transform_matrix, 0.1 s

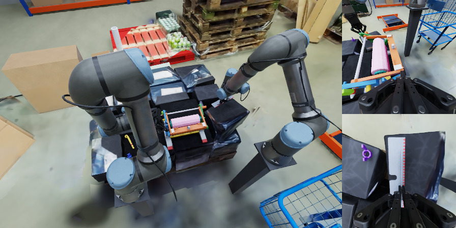R 561 -358 85, -1 0 -100, -94 -34 1, 5. L 310 155 217, -18 -67 -72, -97 25 1, 0. Camera -264 245 1146, 59 -12 -79, -22 -98 -1
right matrix: 0.342 -0.940 -0.009 0.561 -0.940 -0.342 0.003 -0.358 -0.006 0.007 -1.000 0.085; gripper: 0.005
left matrix: -0.172 -0.968 -0.182 0.310 -0.699 0.250 -0.670 0.155 0.695 0.012 -0.719 0.217; gripper: 0.000

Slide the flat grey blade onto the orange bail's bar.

right matrix: 0.342 -0.940 -0.009 0.559 -0.940 -0.342 0.003 -0.351 -0.006 0.007 -1.000 0.094; gripper: 0.000
left matrix: -0.171 -0.968 -0.181 0.310 -0.699 0.249 -0.671 0.155 0.695 0.012 -0.719 0.217
